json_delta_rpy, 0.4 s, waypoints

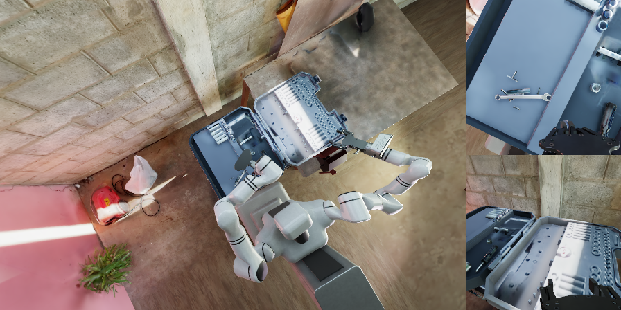R 238 -415 168, 74 32 -59, 38 -92 -2, 62. L 297 -4 97, 0 -1 -100, 45 -90 0, 7. Camera 320 122 1086, 11 -6 -99, -51 -86 0

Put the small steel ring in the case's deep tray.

{"left": {"position": {"x": -6.6, "y": -59.4, "z": -12.9}, "rotation": {"roll": 0.2, "pitch": -0.2, "yaw": -12.7}, "grip": 0.00}}
